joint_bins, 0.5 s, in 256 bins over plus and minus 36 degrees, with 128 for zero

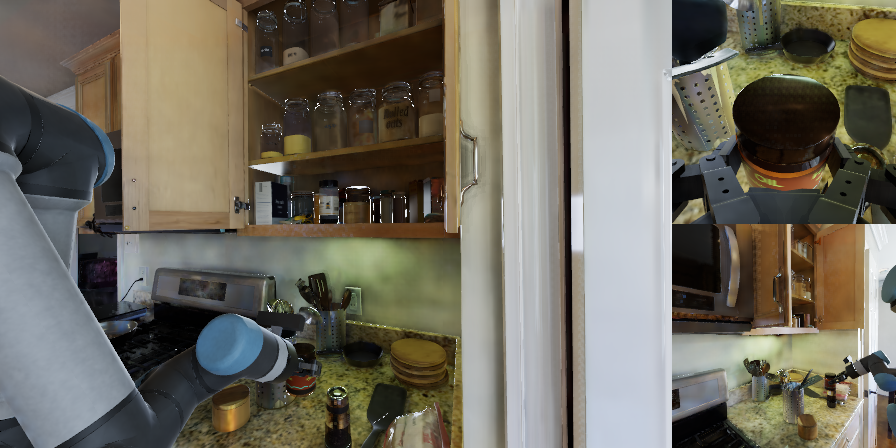R joints -239 -83 146 -182 -40 -54, 478 -172 197, 82 13 -56, 15 -99 0, 62. Camera -29 -500 518, 91 42 0, 42 -91 -1

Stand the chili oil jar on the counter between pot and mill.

137 158 135 70 116 155 66
